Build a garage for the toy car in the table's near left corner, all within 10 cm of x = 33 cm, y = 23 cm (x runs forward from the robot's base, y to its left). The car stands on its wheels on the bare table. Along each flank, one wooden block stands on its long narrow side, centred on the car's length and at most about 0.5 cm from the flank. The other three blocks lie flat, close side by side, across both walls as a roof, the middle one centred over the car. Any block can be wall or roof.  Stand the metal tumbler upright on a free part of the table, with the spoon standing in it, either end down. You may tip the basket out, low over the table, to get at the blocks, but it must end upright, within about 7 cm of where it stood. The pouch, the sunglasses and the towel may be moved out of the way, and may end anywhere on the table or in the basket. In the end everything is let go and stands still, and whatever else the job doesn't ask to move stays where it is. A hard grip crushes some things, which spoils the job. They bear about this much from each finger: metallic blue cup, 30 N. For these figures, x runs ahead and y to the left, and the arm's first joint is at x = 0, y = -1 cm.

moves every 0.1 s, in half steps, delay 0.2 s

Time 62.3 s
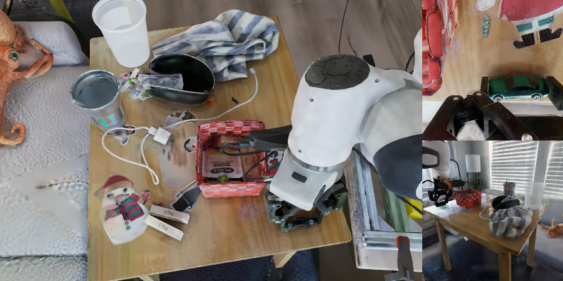C563 R536661288504595471599501517069e630543347

hold
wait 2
R501484502517500501490
R501468504532500504490
R498462504543500507490
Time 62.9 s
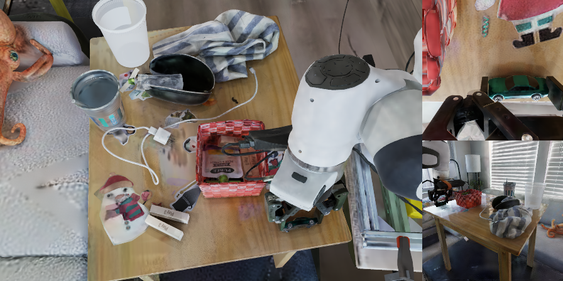C563 R536660288505596471599500517069e630543347

R495464507550502509490
R494474511552502511490
R491484514553504509490
R489492512552504508490
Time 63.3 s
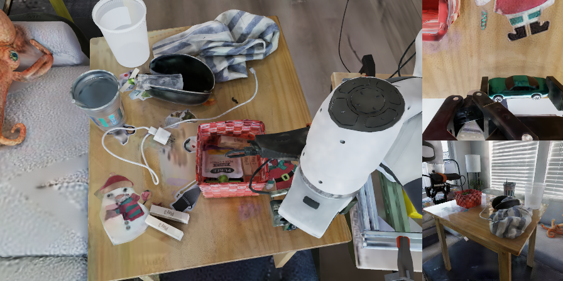C563 R537656288501600495598500517069e632543343

R487498509552504508490
R485500505552502505490
R486502502551502504490
R486504499549504502490
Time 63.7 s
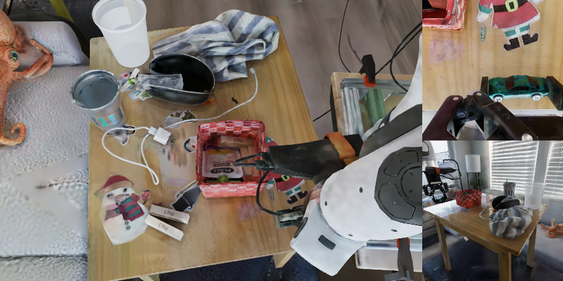C563 R536654290496598520599501516069e631544339

R485504498548504503490
R485506495548504503490
R485506492548504503490
R488508489547504502490
